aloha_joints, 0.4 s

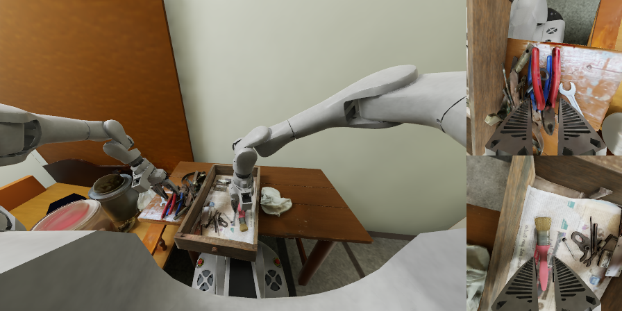R joints 17 -23 -122 -107 -13 11 58, 179 -4 36, 12 2 -99, -14 99 0, 36. L joints -13 60 123 -64 62 -63 9, 272 358 38, 11 -34 -93, -7 93 -35, 60. Base. Camera -239 22 582, 86 1 -51, 0 -100 -1
[-0.231, 1.047, 2.149, -1.112, 1.078, -1.097, 0.165, 0.50, 0.289, -0.403, -2.136, -1.868, -0.228, 0.197, 1.004, 0.30, 0.000, 0.000, 0.000]

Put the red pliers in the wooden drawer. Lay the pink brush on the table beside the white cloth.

[-0.216, 1.038, 2.149, -1.107, 1.073, -1.083, 0.165, 0.50, 0.281, -0.398, -2.141, -1.859, -0.231, 0.196, 0.998, 0.30, 0.000, 0.000, 0.000]
